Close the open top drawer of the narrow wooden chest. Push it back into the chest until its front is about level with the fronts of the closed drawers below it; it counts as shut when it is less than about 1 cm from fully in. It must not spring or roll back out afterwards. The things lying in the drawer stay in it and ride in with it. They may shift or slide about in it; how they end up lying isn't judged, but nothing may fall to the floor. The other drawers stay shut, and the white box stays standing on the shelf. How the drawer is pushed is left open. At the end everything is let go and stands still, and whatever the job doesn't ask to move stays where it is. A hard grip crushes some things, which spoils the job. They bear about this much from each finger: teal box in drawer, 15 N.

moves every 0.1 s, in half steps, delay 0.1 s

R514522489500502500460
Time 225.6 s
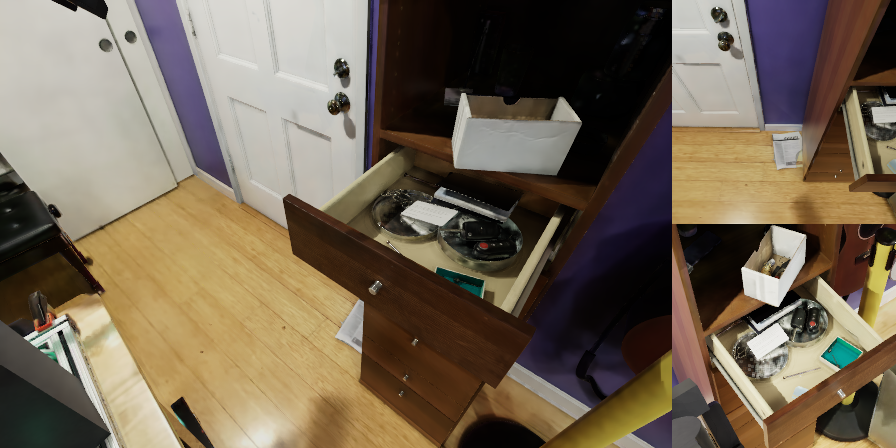C544 R433522358551564558576498435074

R527542479502504499460
R539566468502504499460
R543582460500504500461
R535570473501502498482
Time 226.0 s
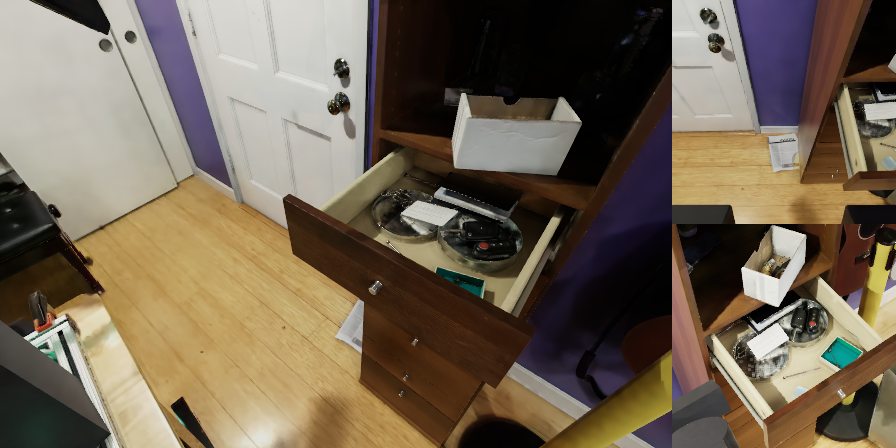C544 R439530353553564556573499432001

R535562479504500495500
R540560478506498493500
R538556478506500493500
R541560474506500495500
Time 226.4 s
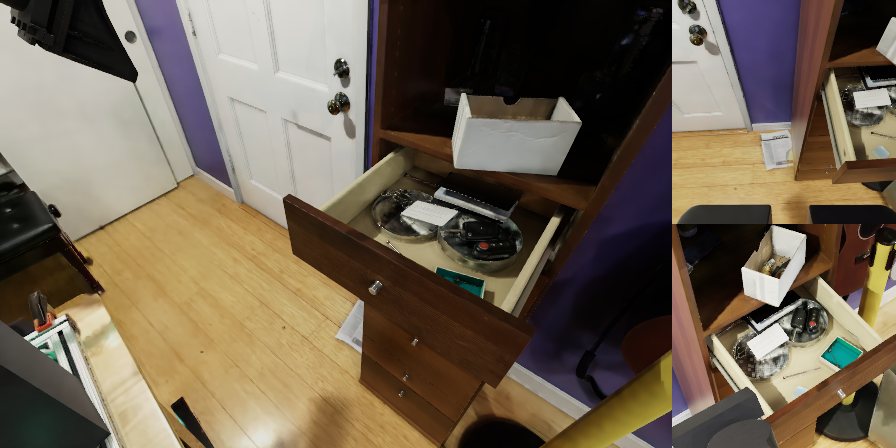C544 R444538349555563555571499430000

R540564478506498495500
R539562480504498495500
R538574476503500497500
R538578476
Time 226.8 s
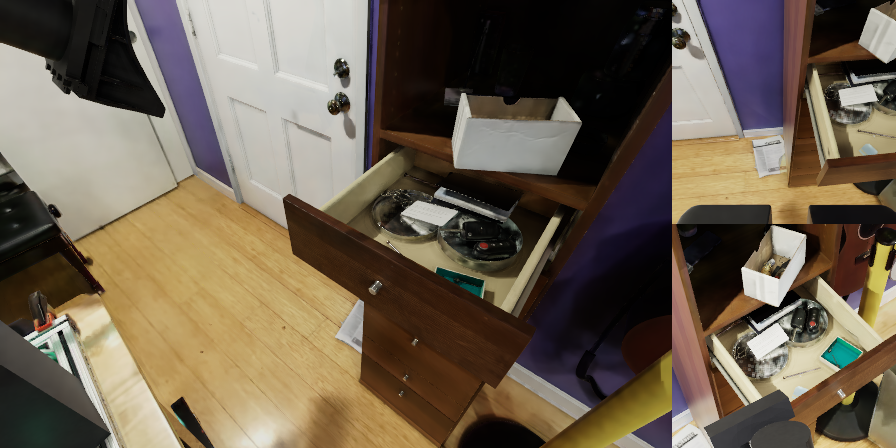C544 R450546344558560555569499428000

R536572475503500497500
R538574476
R538572476503500497500
R538566478
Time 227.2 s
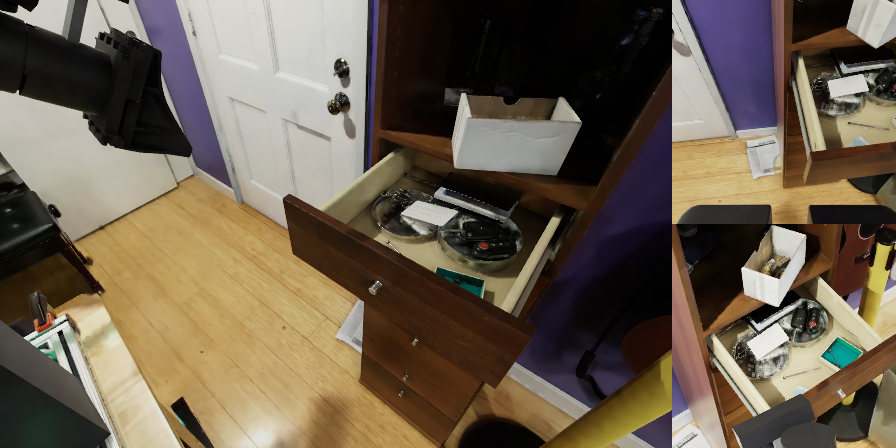C544 R456557339560559554567499426000

R536572475503500497500
R538572476504500495500
R534568477504500495500
R536570475504500495500
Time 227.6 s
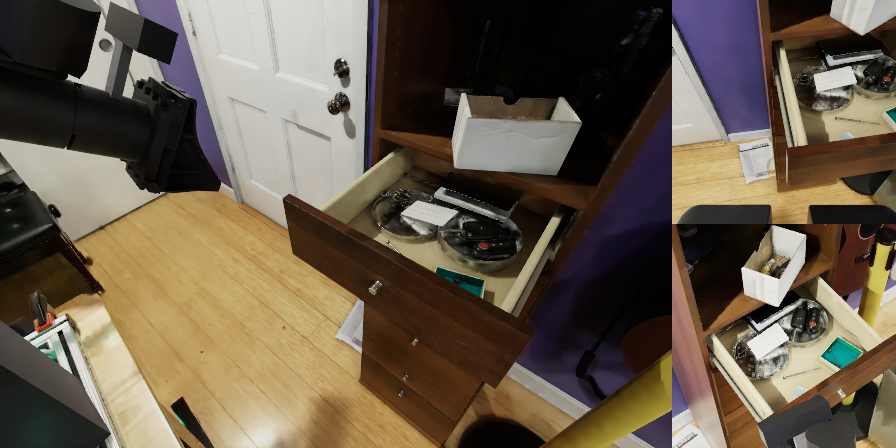C544 R463567335562558553565500424000

R540568476504500495500
R538562478504500495500
R538568478504500495500
R542566479504502495500
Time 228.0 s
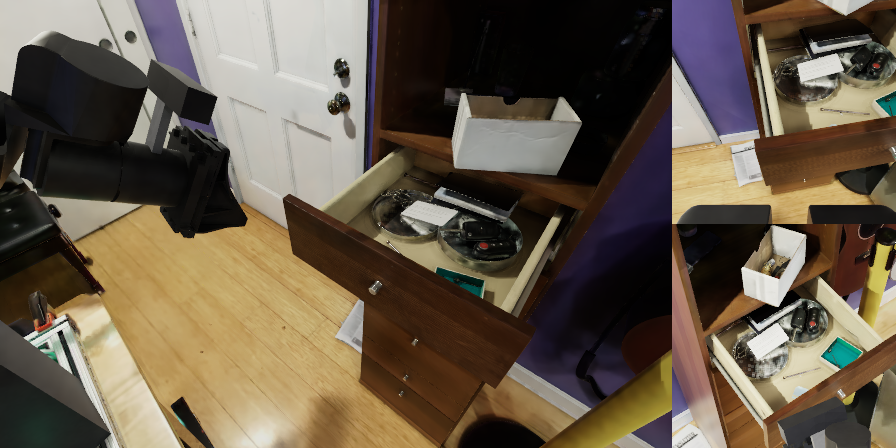C544 R470577330564557552563500422000

R541562483504502495500
R548560485504502495500
R561550491505502491500
R562542493505502489500
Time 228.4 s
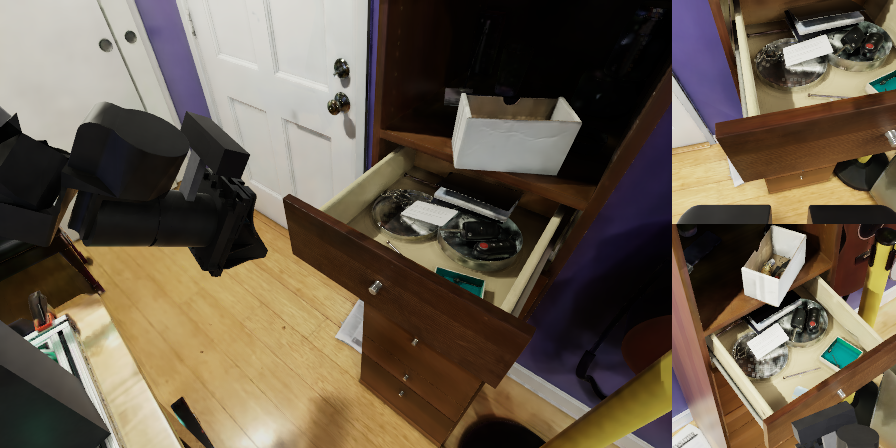C544 R475588327565557550561501420000

R562544503505502491500
R563546514504502493500
R555540518504502495500
R546528528506502495500
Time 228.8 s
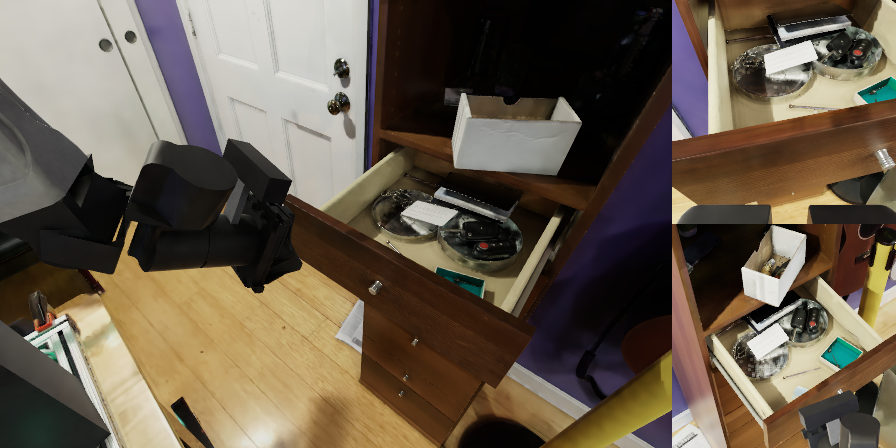C544 R488596328569552550559500419000

R536520533505502497500
R533518543505500497500
R528518546507500498500
R531522551507498496500
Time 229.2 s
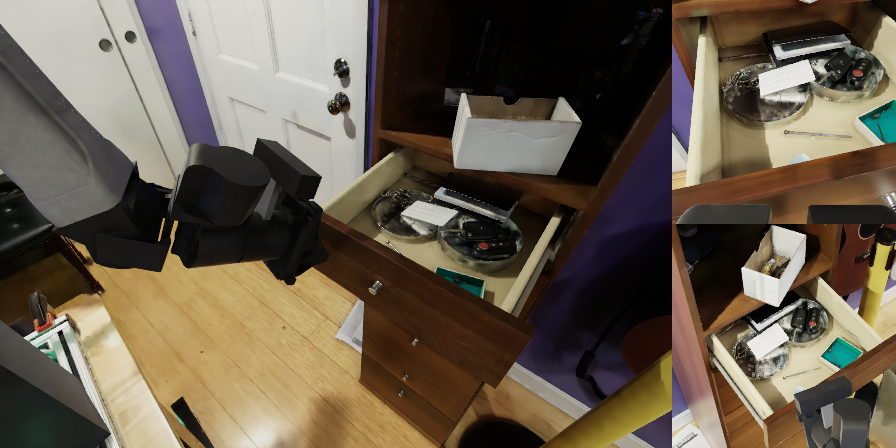C544 R495596334571547552560499420000

R541524560510496493500
R534522554508496494500
R535520558510496493500
R536520561510496493500
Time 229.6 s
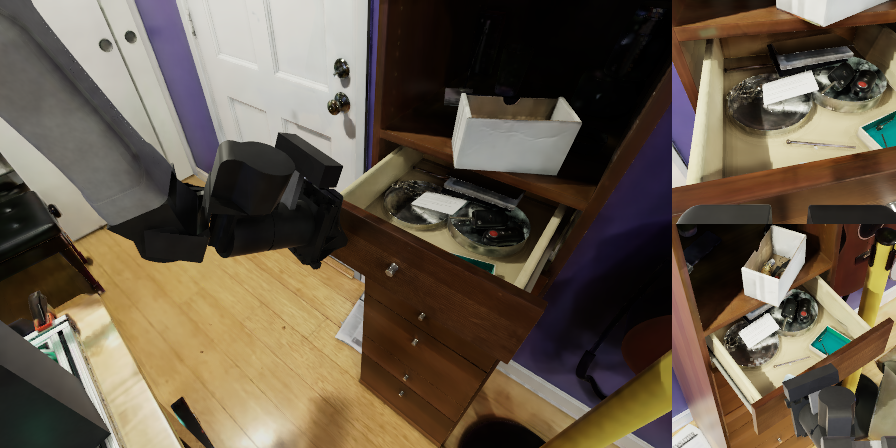C544 R501596341572542556561499421000

R534520554510496495500
R540520562510494493500
R540520564510494493500
R536520556510494493500
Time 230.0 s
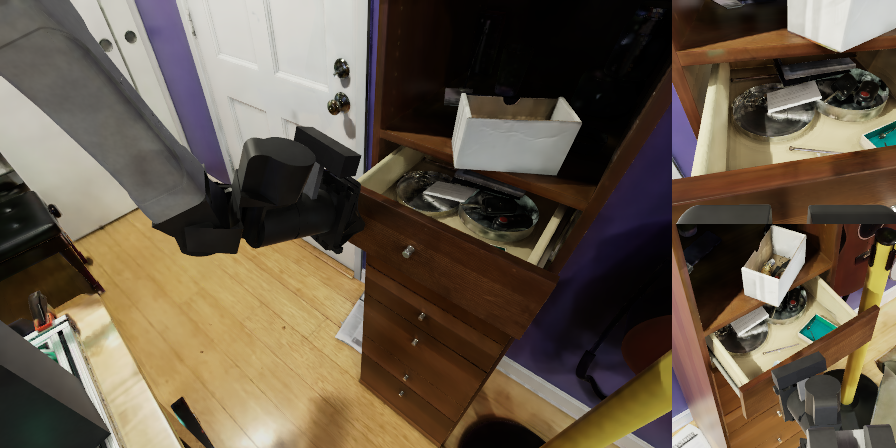C544 R509597350572535560564500423000

R539522559511494491500
R540522562511494491500
R536522556510494493500
R535522558510494493500
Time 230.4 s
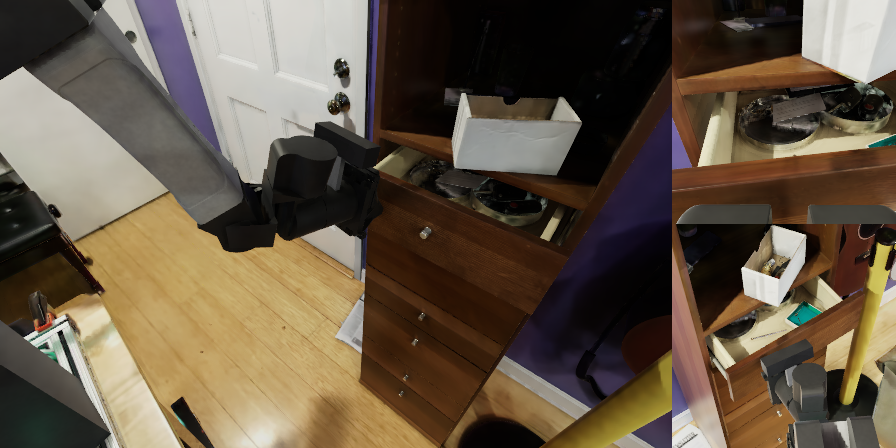C544 R517597360572526564567500426000

R532524553510496495500
R532524553510496495500
R526524547507496496500
R518526539504496499500
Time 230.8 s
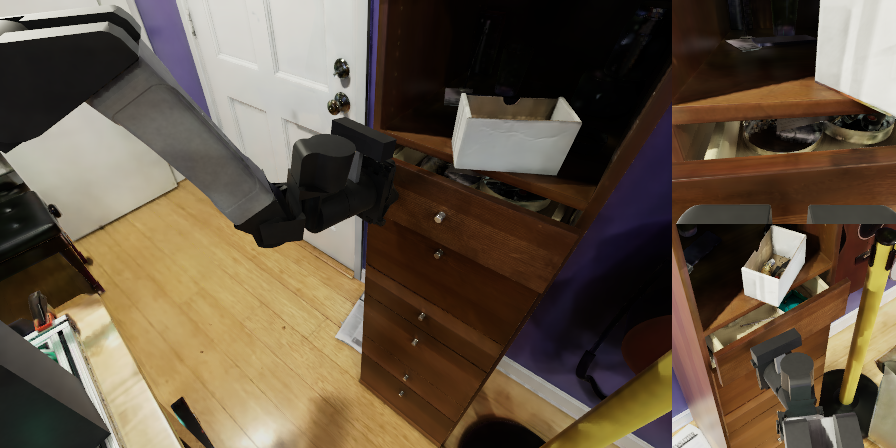C544 R525597369571517568569500428000

R512526531504498501500
R507526525
R505526520
R503526520
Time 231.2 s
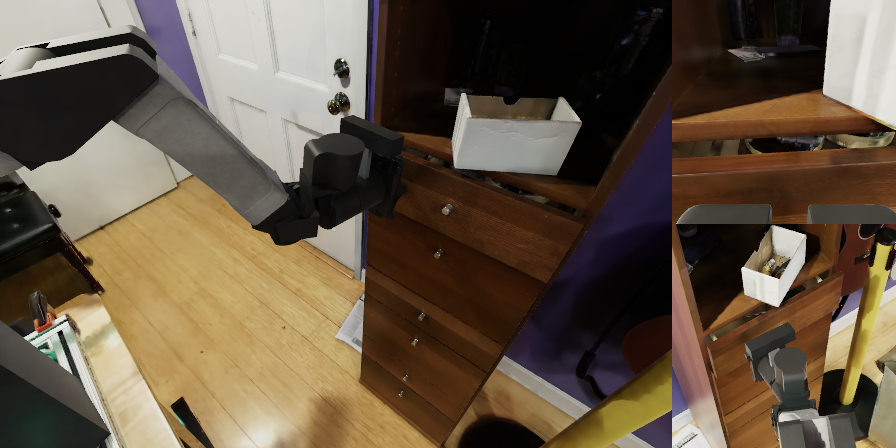C544 R528597373571515569570500428000

R501526519
R503526520
R503526520
R501526519
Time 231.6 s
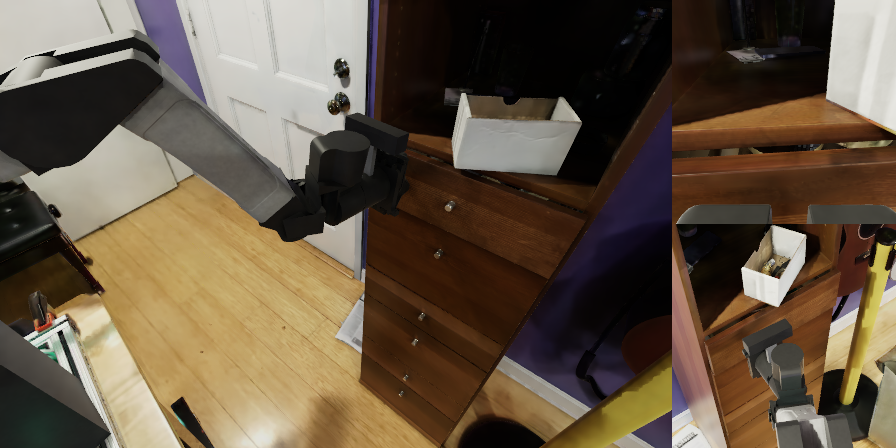C544 R529597374571515569570500429000

R498528514
R495528509
R491528508
R492528506
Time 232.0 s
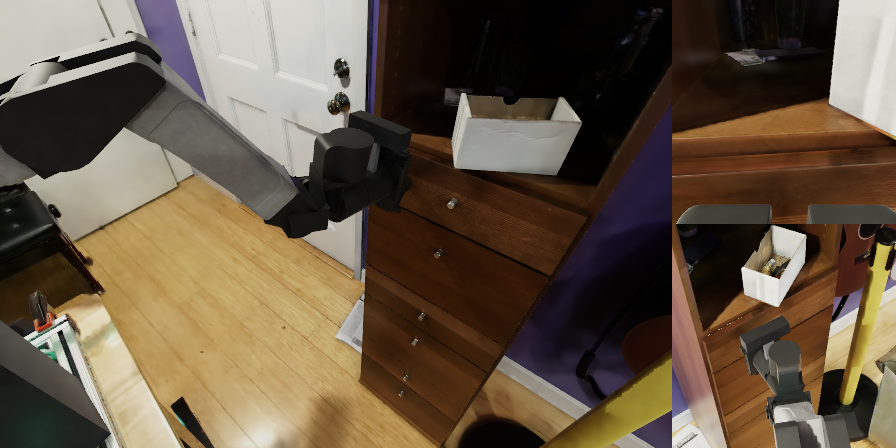C544 R530597376571514569570500429000

R492528506
R492528506
R492528506
R490528505
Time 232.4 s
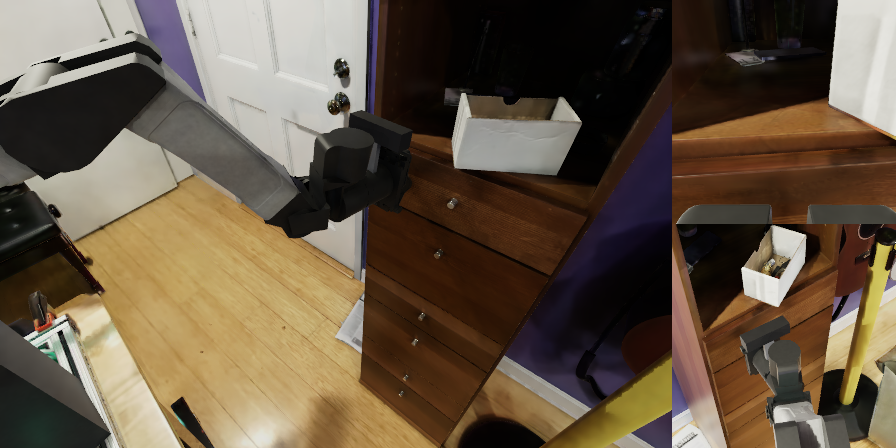C544 R530597376571514569570500428000

R477524487499500504540
R463520470499500504540
R445508453499498504540
R445478444499498502540
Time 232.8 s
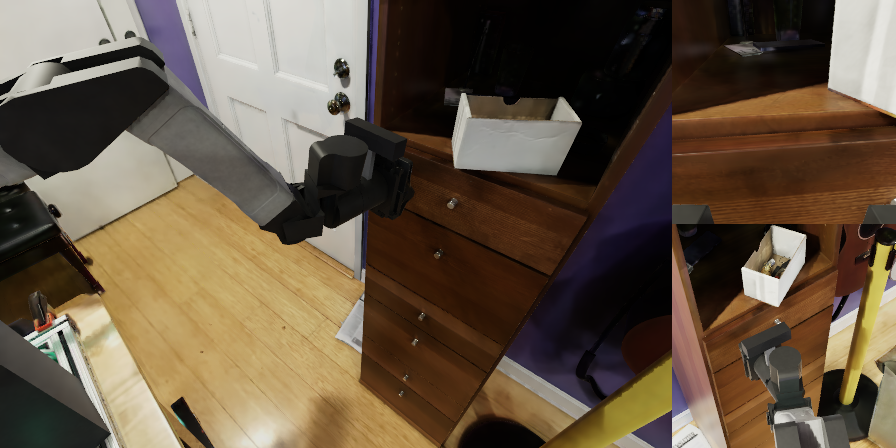C544 R527602374571517568569501428038

R465428454502496492527
R496396463507498483517
R496384455508500479500
R477394443506498485500
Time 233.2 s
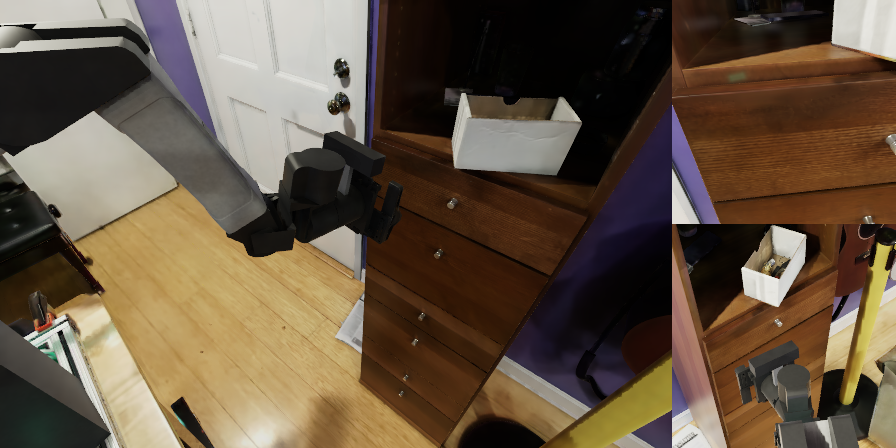C544 R519599367570520568569503428075

R472430452503498490500
R486452471502498492500
R500466487502498492500
R496478493
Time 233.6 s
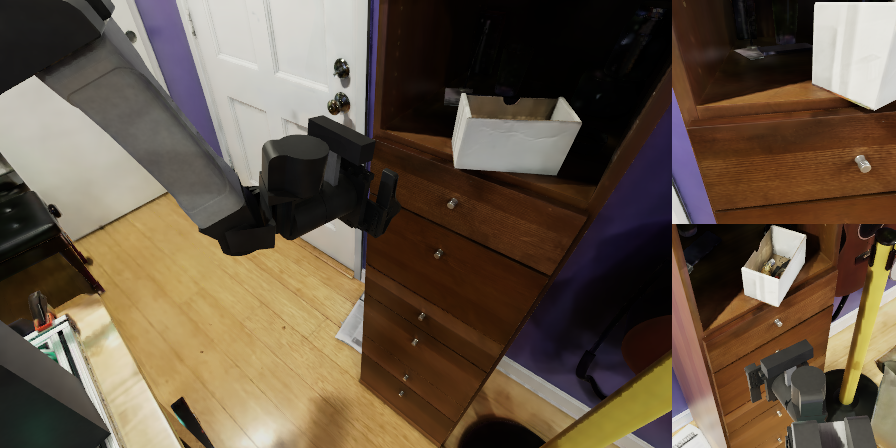C544 R516592362571517568569503427074

R495480494
R496480493
R498480493
R502478494
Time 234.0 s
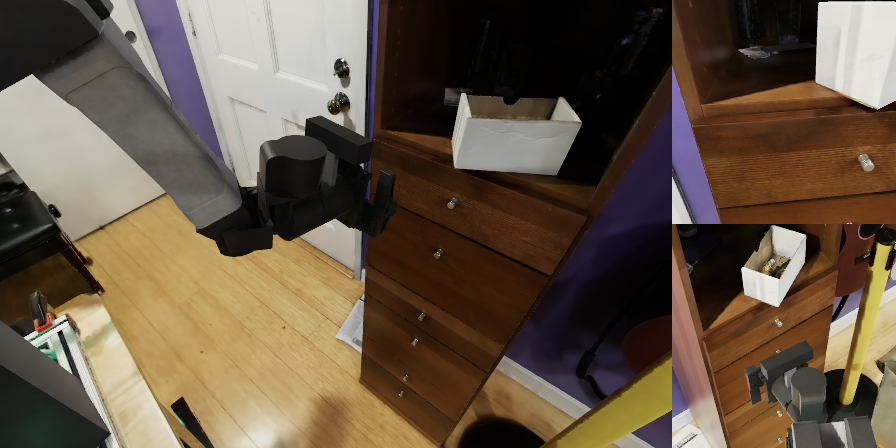C544 R515592362570517569570503428074

R506482495
R503492497
hold
R498510499
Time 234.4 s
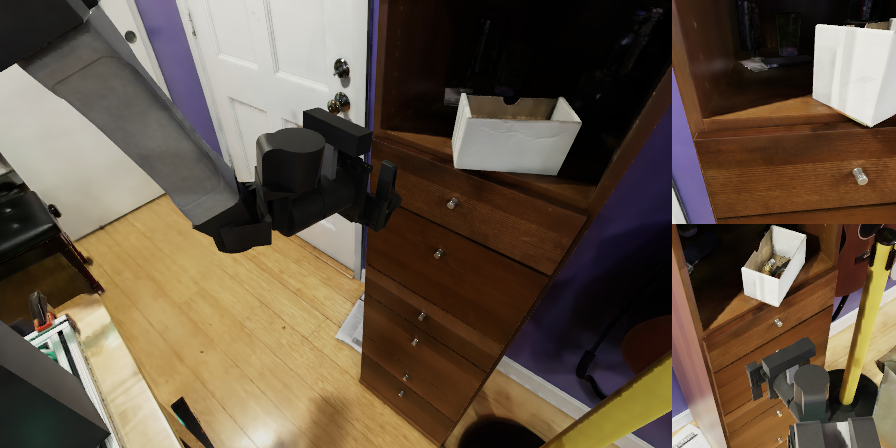C544 R516589361571515569570501428074

R498510499
R498508499
R498508499
R498508499
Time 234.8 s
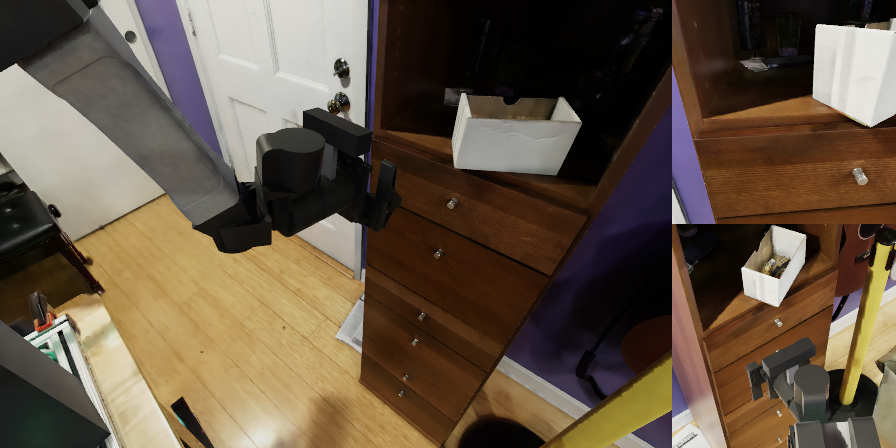C544 R516589361571515569570501428074

R498508499
R498508499
R498508499
R498508499
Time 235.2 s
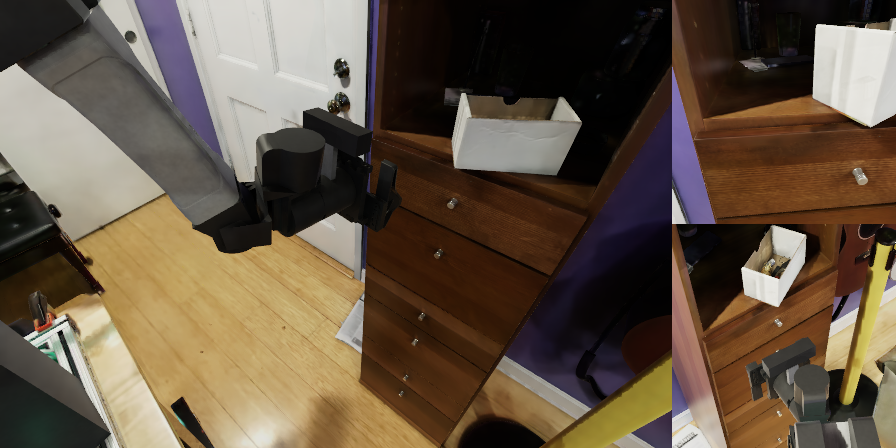C544 R516589361571515569570501428074

R498508499
R498508499
R498508499
R498508499
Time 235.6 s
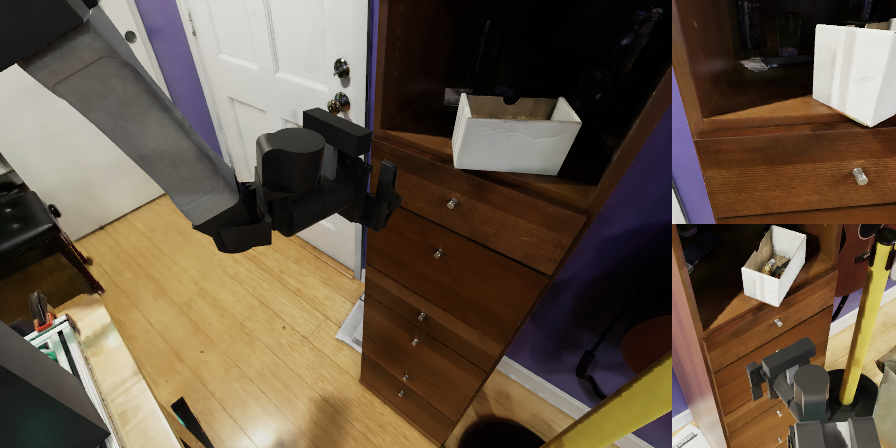C544 R516589361571515569570501428074

R498508499
R498506499
R498506499
R498506499
R498506499
R498504499
R498504499
R498504499
R500504500
done
